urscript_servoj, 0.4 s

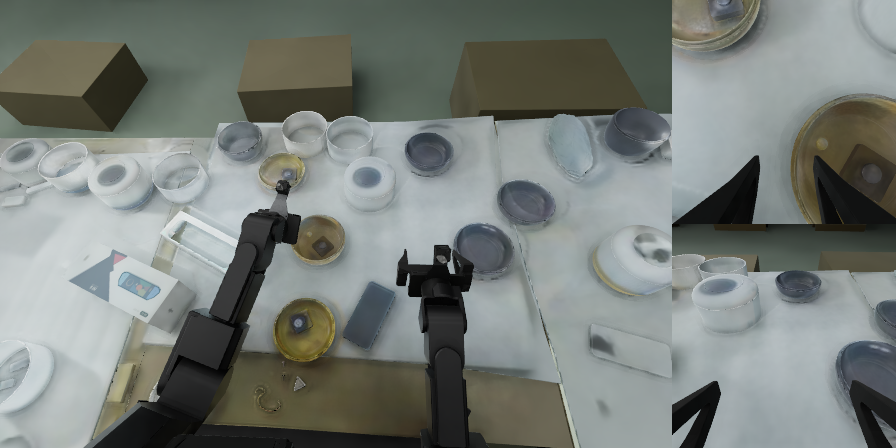R joints 2 6 -3 -113 -4 -1 42, 442 -247 124, 93 -4 -35, -4 -100 2, 99. L joints 30 -2 -21 80 9 7 -73, 557 83 66, 55 -13 -83, -24 -97 -1, 41. Camera 132 -93 786, 51 7 -86, 2 -100 -7
servoj([0.0325, 0.1003, -0.0447, -1.9756, -0.0770, -0.0229, 0.7365]) # right
rq_move(2) # right
servoj([0.5185, -0.0279, -0.3644, 1.3967, 0.1595, 0.1254, -1.2800]) # left
rq_move(150) # left

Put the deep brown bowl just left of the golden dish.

servoj([0.5187, -0.0234, -0.4004, 1.3313, 0.1800, 0.1478, -1.2248]) # left
rq_move(148) # left
